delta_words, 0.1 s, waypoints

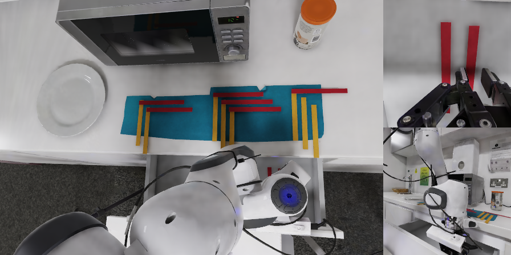R 74 887 -19, -1 100 0, -100 -1 1, 26. Camera 714, -19 96 22, 98 20 0

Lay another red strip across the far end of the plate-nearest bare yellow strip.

R right 5 down 13 away 2 tipnear 1 tipright 1 open 1
